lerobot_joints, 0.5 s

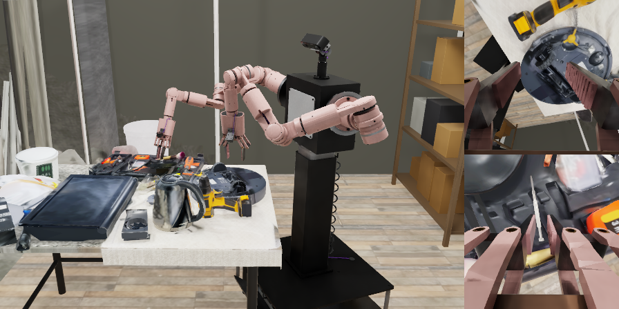R joints -70 40 104 -68 68 90 -49, 551 -517 52, 31 28 -91, 66 -75 0, 16. L joints -159 -111 118 -75 -48 125 -129, 361 71 227, -13 -16 -98, 77 -64 0, 57. Camera 938 1615 838, -32 -88 -34, -94 34 0
{"right_j1.pos": -69.8, "right_j2.pos": 39.9, "right_j3.pos": 103.5, "right_j4.pos": -67.7, "right_j5.pos": 68.1, "right_j6.pos": 89.7, "right_j7.pos": -48.8, "right_grip.pos": 19, "left_j1.pos": -159.0, "left_j2.pos": -111.2, "left_j3.pos": 118.1, "left_j4.pos": -74.9, "left_j5.pos": -47.6, "left_j6.pos": 124.7, "left_j7.pos": -128.8, "left_grip.pos": 70}

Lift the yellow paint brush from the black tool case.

{"right_j1.pos": -64.5, "right_j2.pos": 37.9, "right_j3.pos": 104.4, "right_j4.pos": -86.9, "right_j5.pos": 64.1, "right_j6.pos": 101.8, "right_j7.pos": -16.6, "right_grip.pos": 46, "left_j1.pos": -159.0, "left_j2.pos": -111.2, "left_j3.pos": 118.1, "left_j4.pos": -74.9, "left_j5.pos": -47.6, "left_j6.pos": 124.7, "left_j7.pos": -128.8, "left_grip.pos": 71}
